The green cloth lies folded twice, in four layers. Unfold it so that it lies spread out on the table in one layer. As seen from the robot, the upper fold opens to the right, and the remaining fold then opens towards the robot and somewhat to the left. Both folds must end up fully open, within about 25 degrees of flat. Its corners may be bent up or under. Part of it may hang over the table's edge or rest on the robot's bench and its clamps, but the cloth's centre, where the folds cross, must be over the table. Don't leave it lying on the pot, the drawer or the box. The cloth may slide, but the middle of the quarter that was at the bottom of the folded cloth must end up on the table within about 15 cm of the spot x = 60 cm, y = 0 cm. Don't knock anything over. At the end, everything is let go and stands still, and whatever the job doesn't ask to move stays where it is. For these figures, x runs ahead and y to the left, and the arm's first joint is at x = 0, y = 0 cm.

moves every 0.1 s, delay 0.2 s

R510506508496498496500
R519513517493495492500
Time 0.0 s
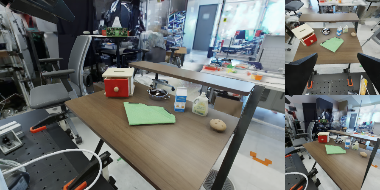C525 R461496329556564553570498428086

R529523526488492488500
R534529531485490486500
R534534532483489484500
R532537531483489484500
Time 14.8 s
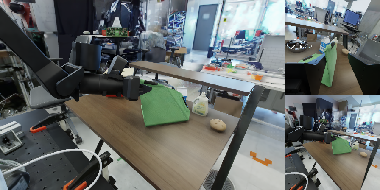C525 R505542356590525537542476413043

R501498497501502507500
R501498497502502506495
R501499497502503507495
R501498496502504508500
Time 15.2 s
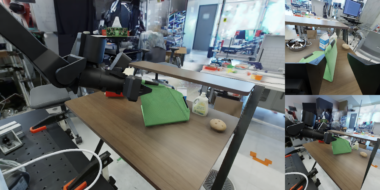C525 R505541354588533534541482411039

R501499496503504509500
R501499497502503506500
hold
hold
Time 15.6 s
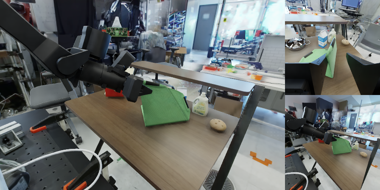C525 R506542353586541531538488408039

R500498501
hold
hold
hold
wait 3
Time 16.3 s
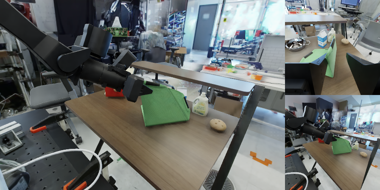C525 R506541353586541531538489408039

R502502498498501507500
R503504497497502514500
R504504497497504518495
R503507497497504518495
R503506498498503518495
R502507497497503518495
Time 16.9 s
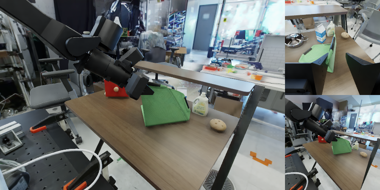C525 R507542352575561524536493407032

R502505498497503518495
R503505498497504518495
R503505499497503518495
R503505498497504518495
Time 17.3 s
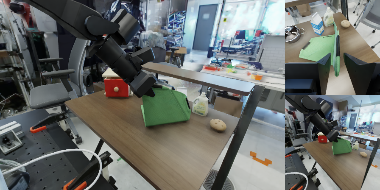C525 R509544351559579518532498405020

R501504498500502512495
R501502498503500505495
R501504493509500503496
R501504489513501504495
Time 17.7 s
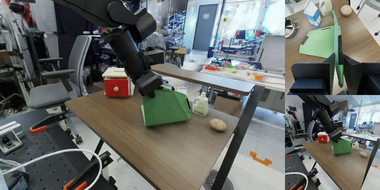C525 R509546350547586517530502405014

R501503490510501504500
R497503493510504504500
R492504494512506504500
R488506493514508504500
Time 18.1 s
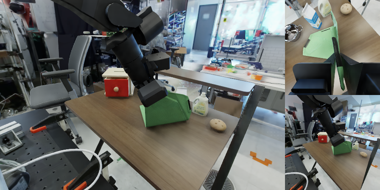C525 R509546346545585528527517405008

R488506494513509503500
R490505497508506502500
R490504499507506502500
R487504499508506502500
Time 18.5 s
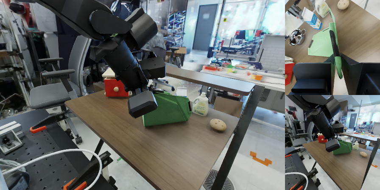C525 R505548344546581537514535407008

R486505498509507502500
R487505499508508501500
R486505500507507501500
R485506500507507501500
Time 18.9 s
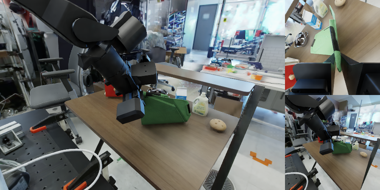C525 R500549344548577542505545411008

R489504500505505501500
R490504500505505500500
R489504499506506500500
R488505499506506500500
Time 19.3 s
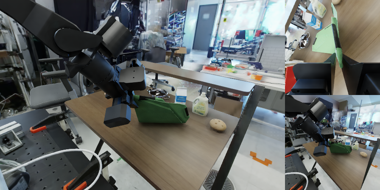C525 R496550344551574543499551414008

R489504500506506500500
R493504499504504500500
R493503500503503500500
R493503500504503500500
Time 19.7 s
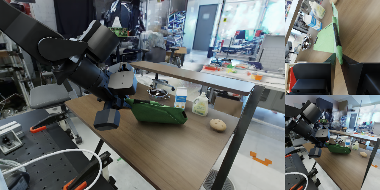C525 R492552344555570545493558419008

R492505499504503500500
R493504499504503500500
R493504499503503501500
R494503499503503500500
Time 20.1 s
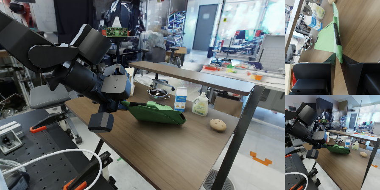C525 R489552344557568546490562422008

R495503500503502500500
R496503500
R497503499503501500500
R496504498504501500500
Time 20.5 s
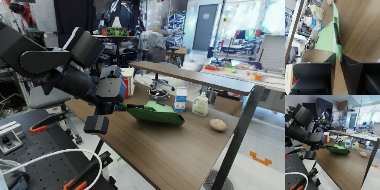C525 R487553344559565547488565425008

R496504498504502500500
R496503499503502500500
R496504499503501500500
R497504498504501499500
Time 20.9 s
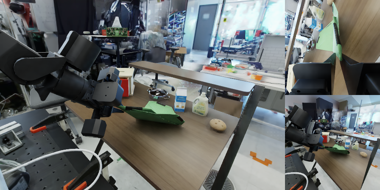C525 R486554343561563549487569429008

R497503498504501499500
R497504498503501500500
R496504498503501500500
R497503499
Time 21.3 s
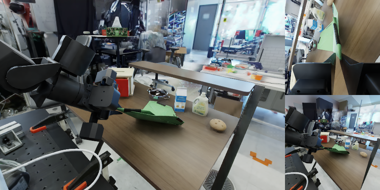C525 R485555342562559551487572432008

R499503500
hold
hold
hold
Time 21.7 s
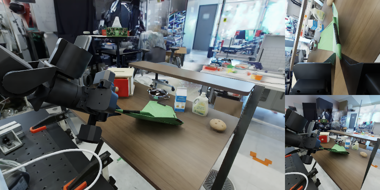C525 R485555342563558552487573434008

hold
R499502499502500500518
R499503497504500500518
R497503494505500499529
R494500492505500499519
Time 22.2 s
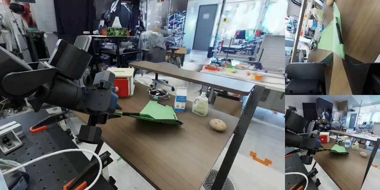C525 R484556342563557553487575435028

R491498490503500500532
R491495490502500500519
R490494491502500500511
R494497494
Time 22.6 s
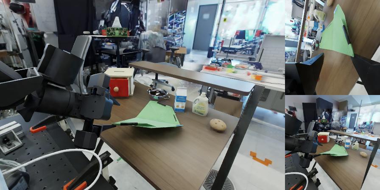C525 R481555338563554556487578439071

R490492490500500500516
R483487484500500500516
R479483482499500500508
R480481483498500500500
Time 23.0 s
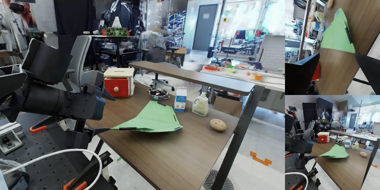C525 R476551333563553556487579440087

R494488491498499500500
R507496498498498500500
R514497503498498499500
R515498503498498499500
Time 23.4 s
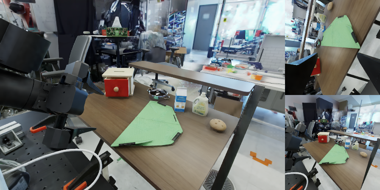C525 R475546330562554556488578438086

R510500502
R510499501499498500500
R511499502499498500500
R515499501499497499500
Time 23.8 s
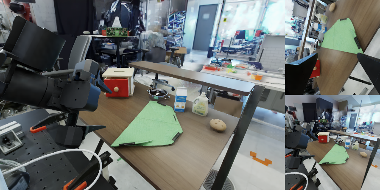C525 R480546331561555556490576436086

R515500502499497499500
R515500501499498499500
R514500501498498499500
R514500501
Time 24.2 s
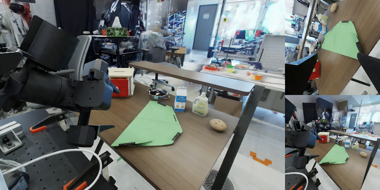C525 R486546332560555558493576435086

R514501501499498499500
R515503501499497500500
R515503500
R515502500499498499500
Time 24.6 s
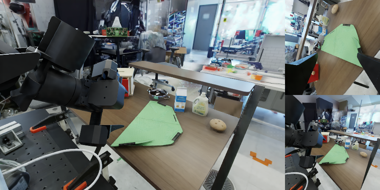C525 R491546332559556558495575434086

R514503501499498499500
R514504501498497499500
R514503501499497499500
R513505501499498499500
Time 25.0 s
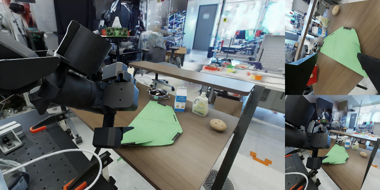C525 R497548332558556559498573432086

R512507501
R513507501499499499500
R513508501498498499500
R513509500
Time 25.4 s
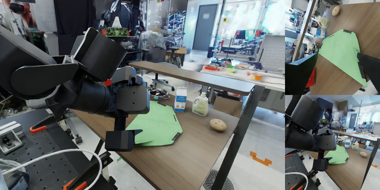C525 R502550333557556560500573431086

R512508501499498500500
R512508501499498500500
R512508502499497499500
R512510500
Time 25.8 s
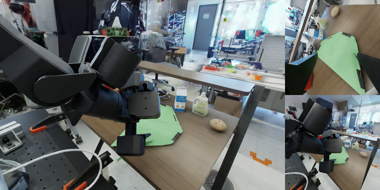C525 R507554333555557560503571430086

R510509500499498499500
R510508500
R509508500
R508507500499498500500
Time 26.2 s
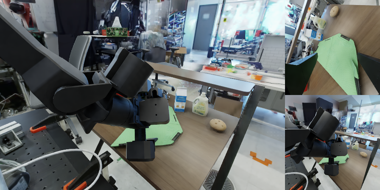C525 R511558333555557561505570429086

R508506500
R507506500
R506506500
R504504500500499499500
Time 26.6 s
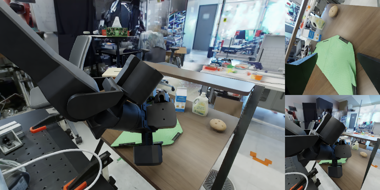C525 R514560333554558561507570428086

R503504500
R504503500
R504504500
R503504500499499500500
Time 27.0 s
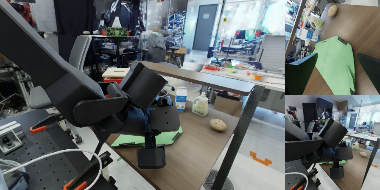C525 R516562333554557562508570429086

R503505499
R503503500
R503503500
R503504499
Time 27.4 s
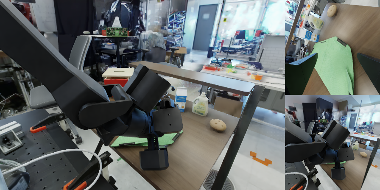C525 R517564333553558562508569428086

R503503500
R503504500499499500500
R503504500
R503504499
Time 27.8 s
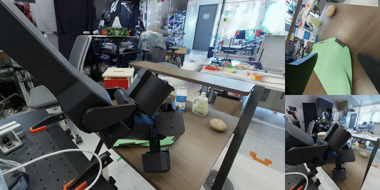C525 R518565333553558562509569428086

R502504500
R502502500
hold
hold
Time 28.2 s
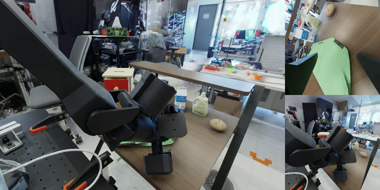C525 R519566333553558562509569428086

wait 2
R500501501
R500503503501500501500
R499503505502500502500
R499503504502501502500
R500501503
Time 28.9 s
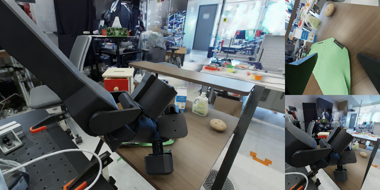C525 R519567333552558562508569428086

R500501502
R500504500
R500500500
R500500500
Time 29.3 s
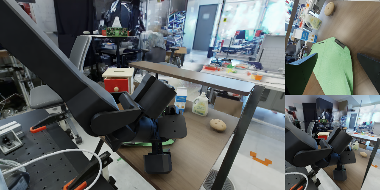C525 R519567334552558563507570429086

hold
hold
hold
R498501501
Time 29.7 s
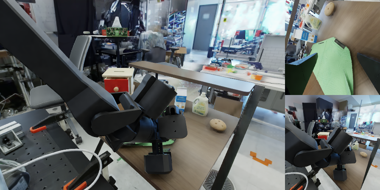C525 R519567334552558563507570429086

R498499503
R497500507501499501500
R498500509
R499500510
R498501510501499501500
R498498508499497501500
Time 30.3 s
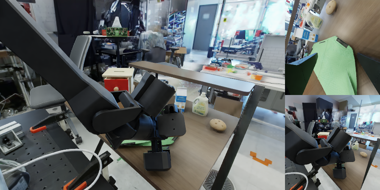C525 R519567337551558564507571430086

R497496508497496501500
R497492508500497498500
R497490508503499494500
R496488507505500492500
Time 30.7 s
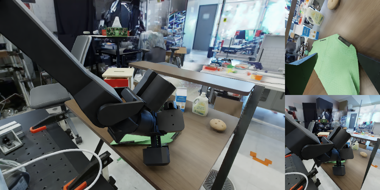C525 R517567340548559565510570429086

R495486507506500492500
R494484507506499491500
R493484506505498490500
R491483506504497489500
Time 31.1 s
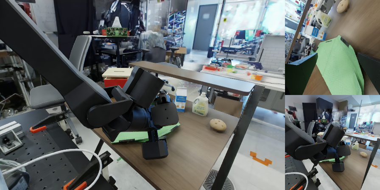C525 R516561343555547570520574435086

R490482506504497488500
R497492503495495491500
R504503501487494495500
R508506500482493497495
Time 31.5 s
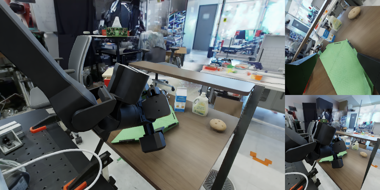C525 R513555345557537573532572438086

R507508499482493497495
R507506499482492496495
R507507499483493496500
R505505500489496498495
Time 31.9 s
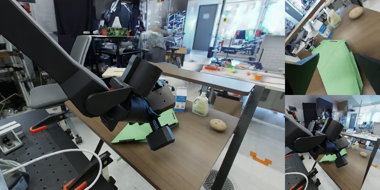C525 R516559344551554567542553426080

R504504500490496498500
R505504499489495498500
R505505499488495497500
R504504500489496498495
